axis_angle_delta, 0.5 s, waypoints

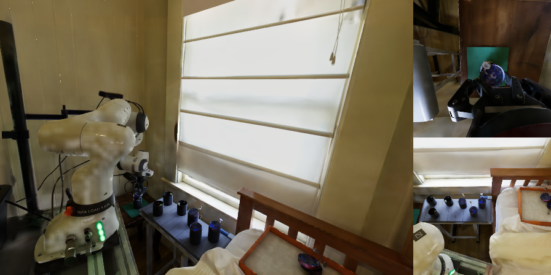R 271 559 -177, -13 -1 -99, -25 97 2, 61. Camera -13 -613 556, 59 78 -22, 81 -58 7

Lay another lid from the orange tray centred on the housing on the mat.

position: -0.2 -0.4 -1.1; rotation: -0.65 -0.74 0.18 1.2; gripper: 2.1
